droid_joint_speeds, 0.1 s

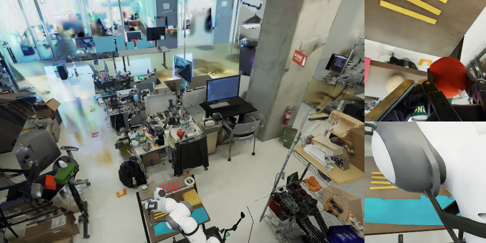R joints 33 39 -12 -104 40 170 -36, 710 249 203, 43 20 -88, -40 91 1, 41. Camera -528 370 2040, 77 -27 -57, -33 -95 0

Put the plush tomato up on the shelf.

[0.11, 0.29, -0.23, 0.54, -0.13, -0.31, 0.39, 0.98]
